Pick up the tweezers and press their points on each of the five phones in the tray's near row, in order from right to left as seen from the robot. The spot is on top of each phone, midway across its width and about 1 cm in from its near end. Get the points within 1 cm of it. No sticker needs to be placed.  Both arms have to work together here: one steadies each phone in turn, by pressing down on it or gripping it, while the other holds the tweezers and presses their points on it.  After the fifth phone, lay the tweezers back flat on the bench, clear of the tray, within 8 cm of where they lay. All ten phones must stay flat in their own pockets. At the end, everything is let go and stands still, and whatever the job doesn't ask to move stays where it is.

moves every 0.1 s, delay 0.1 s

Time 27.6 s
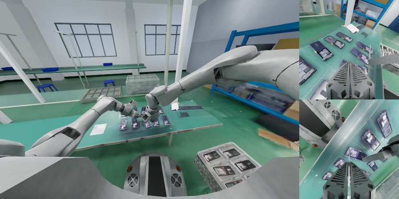C530 R502633385497591540425471560007e577523325 L488638400566569530561474425000e407566297 E500530

R499503502 L500504500
R500500503 L500502500
R500499502
R500499503
R500499503
R500498502
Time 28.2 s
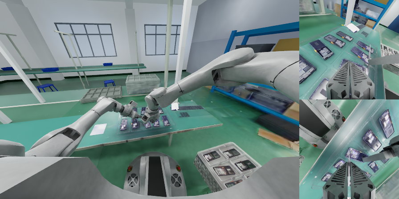C530 R501635385498591541425472560007e576524325 L488639400566569530561473426000e407567297 E500530

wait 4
R500501501 L500502500
R500502501 L500504500
R500503500 L499505500
R500505499 L499504500
R500505499 L499503500
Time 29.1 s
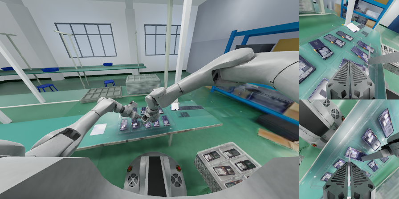C530 R501635386498591541425471560007e576524325 L488640400566569530561473426000e407567297 E500530

R501505499 L499502500
R501504499 L498502500
R501504499 L498503500
R500503500 L498502500
R500503499 L498502500
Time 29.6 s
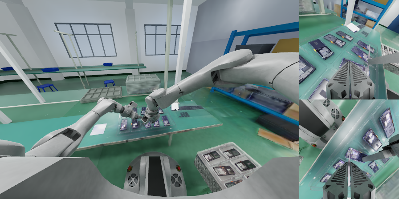C530 R501636386498591541425471560007e576525325 L488640400566569530561473425000e407567297 E500530

R500503499 L498502499
R501502499 L498502499
R501502499 L499502500
R501502499 L499502500
R501502499 L498502499
R501502499 L498502499
L498502500
L499502499
R500494499 L498496499
R500488499 L498491500
R490483499499499501494 L489487500
R479480499 L481484500500498500500
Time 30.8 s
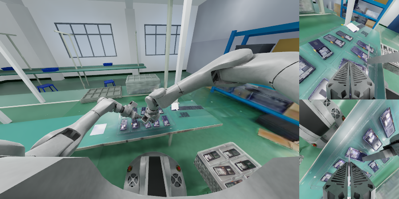C530 R500634385497591541425471559007e574524326 L487639400566569529561474425000e405566296 E500530

R468484499499500503494 L471487500
R460489498499500503494 L465494497500498501500
R458497496498500503494 L461498498
R456503494498499502494 L463501498501498500500
R463508494498499502494 L467505499
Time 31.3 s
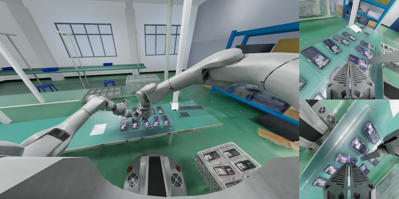C530 R484629386494591540426469560007e566525327 L472635400565569532563475427000e400563293 E500530

R468511493497499503494 L473509498500498500500
R481511494498500502494 L485509499
R490510496 L494508499
R496507498 L499505499
R498504499e502507499 L500504499
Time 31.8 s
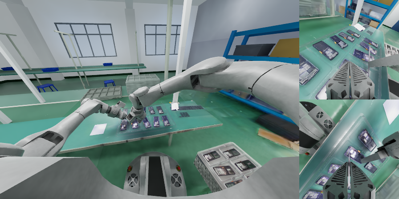C530 R474634385491592538426468560007e558530326 L463639400564569534565475428000e397563290 E500530

R499502499
hold
R500498501
R500498501
R500498501
hold
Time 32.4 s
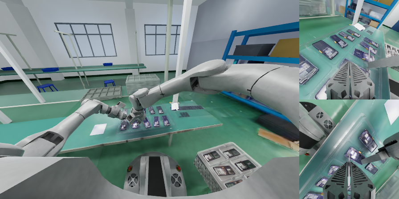C530 R474635384491592538426468560007e558532326 L463639400564569534565475428000e397563290 E500530

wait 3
R499501501 L500501500
R500502501 L500503500
R500504500 L500503500
R499505500 L500503500
R499505500 L499503500
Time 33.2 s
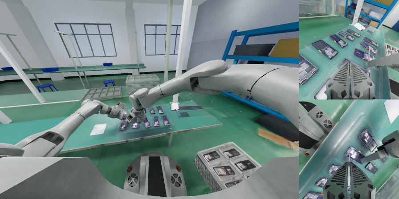C530 R474636385491592538427468560007e558532326 L463640400564569534565475428000e397563290 E500530

R498505499 L498503500
R498504498 L498502500
R499504499 L498502500
R499504499 L498502500
R499504499 L498502500
R499503499 L498502500
R500503499 L499502500
R500503499
R500503499
R500502499
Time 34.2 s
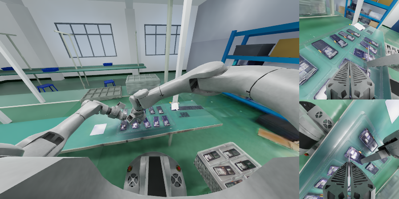C530 R474637385491592538427468560007e557533326 L463640400564569534565475428000e397563290 E500530

R500502499
R500501499
hold
R499495498 L499496500
R499488498 L498490500
R491482498499500501494 L490485499
R482479498 L483483498501499501500
R472484496 L475486497501498501500
R464489493 L470492493501498501500
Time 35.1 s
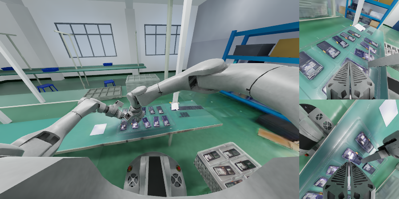C530 R469632384490592538427468560007e554532325 L458636399563570535566477428000e395561288 E500530

R461495491500499501494 L466497493501498501500
R460501489 L467499493501498501500
R466507490 L472503494501498501500
R471509490 L477506495
R483510493 L488507497
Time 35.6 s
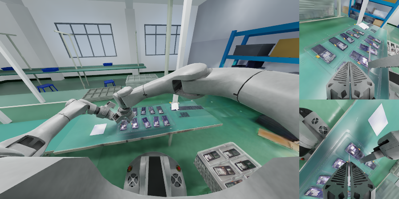C530 R451632382489592538427467559007e539535322 L441637396559571538569480431000e390559282 E500530

R493510496e496516495 L496506500501499500500
R499508499e502514497 L501504500
R500508497 L502501500
R501502500 L502498502
L501497502
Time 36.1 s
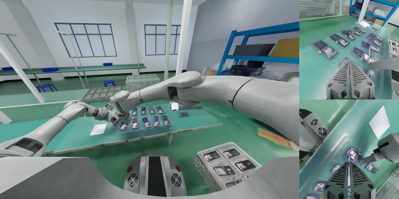C530 R449636381489592538426467559007e536540319 L440640396559571539570480431000e390559280 E500530

L501497502
L501497502
L501497502
L501497502
L501498501
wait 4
R500501499 L500501500
R500503499 L500503500
R500504500 L500504500
R500505500 L499505499
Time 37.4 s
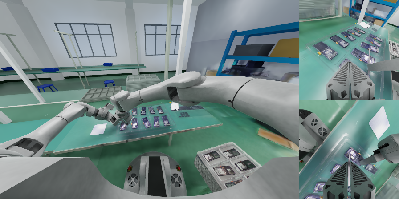C530 R449636380489592537426467559007e536540319 L440639396559570540570480431000e390559280 E500530

R500505500 L498505499
R499505500e502509498 L498505499
R499505500e502509498 L499504499
R500507497 L499503499
R501504499 L498503499
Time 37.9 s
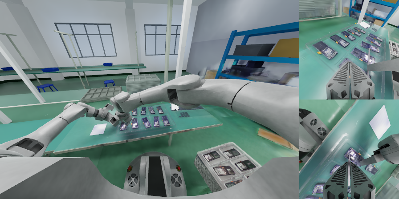C530 R449637381489592538426467559007e536543318 L440640396559570540570480431000e390560281 E500530

R500503499 L498503499
R500503499 L499502499
R500502499 L499502500
R500502499
R500502499 L499502499
R500502499 L499502499
R500502499
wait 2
R500495499 L499496500
R501489499 L499491500
R510484499499501501494 L497486498
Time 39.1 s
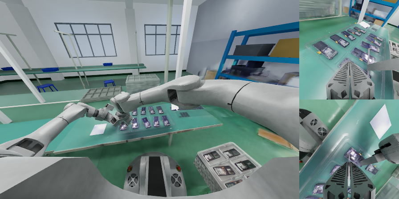C530 R449636380489592537426467559007e538542319 L440640396559570539570480431000e389559280 E500530

R519482501498503502494 L495481497
R535485501495506502494 L491480493
R546488501493508502494 L488481490
R557493503492509502494 L487482489499500499514
R562498503492509503494 L487483489499500499508
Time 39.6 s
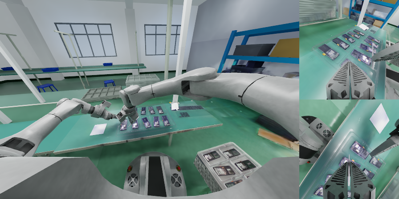C530 R463631379488594531432470567007e551538324 L436631394559570540570481431001e387556278 E500530

R565500502491510503494 L490485491499500500518e491484493
R565500501491510503494 L494488493499500500512e492485495
R564499501491510503494 L494493497500500501522
R564500500491510504494 L497497499500500500516
R564500501491510504494 L499499499500499500514
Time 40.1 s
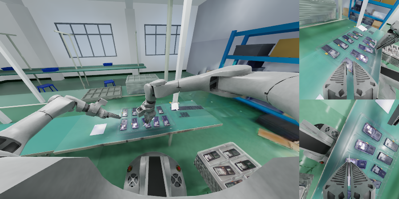C530 R497631379487598517447479582007e580536322 L432625391559570539569480431032e383550275 E500530

R565501499490510503494 L500498500500499500508
R564501499490510503494
R563500499491510504494
R563503500491510504494e534493481
R564506500491509503494e528494482 Le498493501
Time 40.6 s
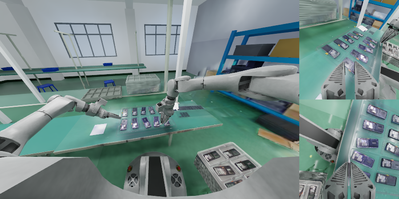C530 R529633376482598502462492592007e600536314 L432625391559570540570480431039e383550275 E500530

R563508503493508502494 Le498492502
R560512501493507503494 L497498502
R553515497494506502494
R547516495496504501494
R532512496
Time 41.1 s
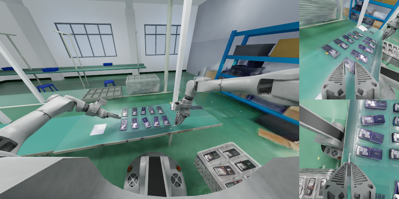C530 R557638377479598495472499596007e610536306 L432625391559570540570480431039e383549275 E500530

R522509497
R511506497e503494498
R505504497e502494500
R498495506
R496495505
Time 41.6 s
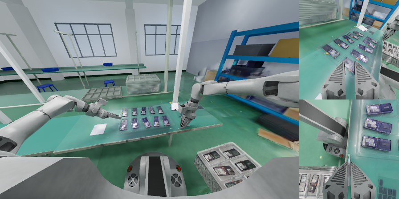C530 R564642375479598493472501596007e612536304 L432625391559570540570480431039e383548275 E500530

R497497503
R497497503
R497498502
R498498501
hold
